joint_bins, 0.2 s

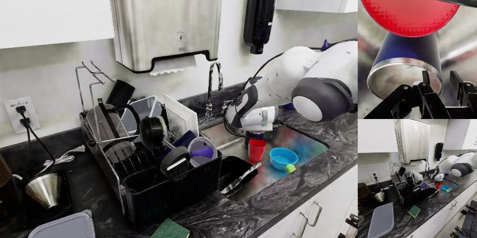R joints -3 75 -30 -72 34 163 9, 713 -392 86, 27 -37 -89, 75 66 -4, 34. Camera 184 516 690, 66 -58 -48, -67 -75 -1

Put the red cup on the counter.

134 112 126 110 128 128 126 109
